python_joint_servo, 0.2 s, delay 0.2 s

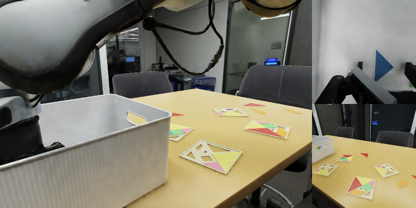R joints 30 50 38 -83 -33 122 -127, 373 614 15, 0 0 -100, 37 -93 -1, 70. Camera 26 535 273, 86 -45 -26, -47 -88 -2
arm.servo_j([0.527, 0.876, 0.661, -1.448, -0.572, 2.123, -2.213])
arm.gripper.move(0.070)

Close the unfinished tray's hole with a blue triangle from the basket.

arm.servo_j([0.527, 0.870, 0.662, -1.453, -0.574, 2.115, -2.217])
arm.gripper.move(0.030)
